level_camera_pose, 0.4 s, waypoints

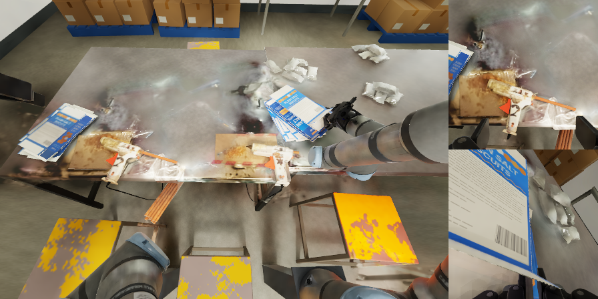R 472 567 545, -11 48 87, 55 -71 45, 15. L -373 226 233, -3 87 50, 100 2 3, 87. Camera 655, 1 86 51, 100 -1 0
R618642386489548587555429545015 L407556308497587550600502503087

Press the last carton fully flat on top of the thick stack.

R618641386489548587555429545013
